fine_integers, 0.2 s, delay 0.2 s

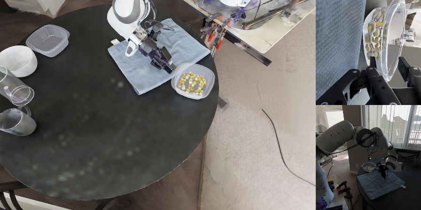R 598 133 62, -20 88 -43, -9 42 90, 40. Camera 973 466 695, -30 -34 -89, -75 66 0
59846,13297,6239,2832,-25391,-16105,4024

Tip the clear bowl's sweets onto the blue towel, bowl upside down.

59667,14835,5617,2887,-25261,-16361,4012
